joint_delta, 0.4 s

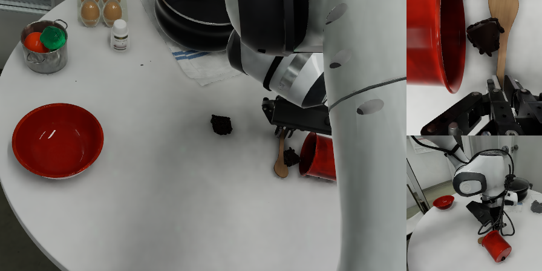R joints 3 69 -16 -94 41 158 -26, 586 -161 16, 0 -1 -100, 26 97 -1, 9. Camera 1 197 862, 55 -18 -81, -10 -98 15

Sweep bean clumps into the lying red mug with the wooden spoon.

R492515489525518484560491
